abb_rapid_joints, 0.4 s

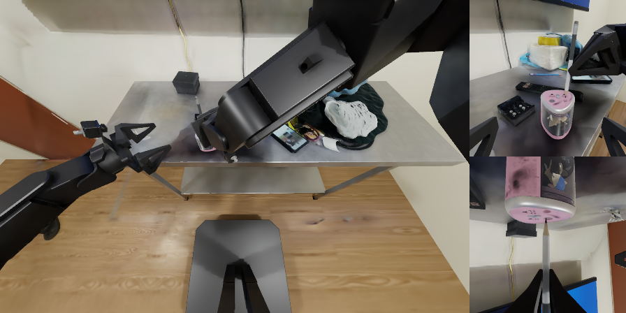R joints -97 1 113 -118 30 65 35, 495 111 145, 67 52 -53, -61 79 0, 6. L joints -14 -58 -4 114 52 -27 3, 450 235 134, 64 -76 -3, -76 -65 1, 98. Torso joints 40. Base. Camera 220 25 423, 50 0 -87, 0 -100 0
T_ROB_R: MoveAbsJ [-96.8,0.6,112.9,-118.3,30.0,64.7,35.3], vmax, fine, tool0;
T_ROB_R: g_MoveTo 6.0;
T_ROB_L: MoveAbsJ [-14.4,-58.5,-4.5,114.0,52.2,-27.2,3.2], vmax, fine, tool0;
T_ROB_L: g_MoveTo 98.5;
Set_torso [40.0];
Set_base [0.0,0.0,0.0];

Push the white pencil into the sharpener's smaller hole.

T_ROB_R: MoveAbsJ [-95.5,0.2,113.8,-117.8,30.6,64.7,36.0], vmax, fine, tool0;
T_ROB_R: g_MoveTo 0.0;
T_ROB_L: g_MoveTo 99.7;
